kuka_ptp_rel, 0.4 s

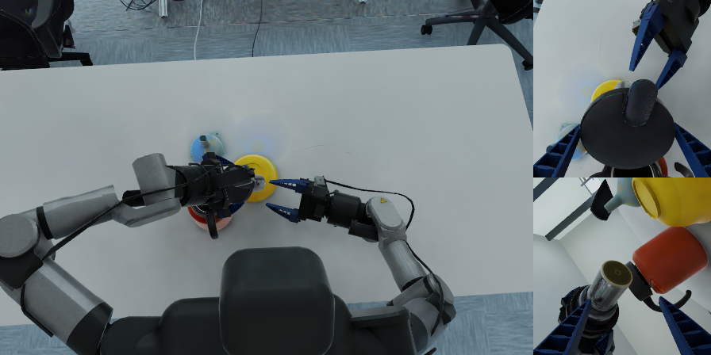R joints -19 -37 28 -69 39 -58 97, 377 -46 149, 31 95 -5, -54 13 -83, 75. L joints -75 70 -70 -121 -101 -44 -82, 383 48 235, 27 -53 -80, -96 -23 -18, 97. Camera 36 -15 1363, 31 -1 -95, -4 -100 0

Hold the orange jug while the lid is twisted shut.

R: PTP_REL {A1 -1.89, A2 4.81, A3 -2.03, A4 7.03, A5 2.54, A6 -7.41, A7 -18.42}
R: GRIP(28.0)
L: PTP_REL {A1 -2.81, A2 -0.04, A3 0.46, A4 0.77, A5 3.60, A6 -4.23, A7 0.44}
L: GRIP(70.4)
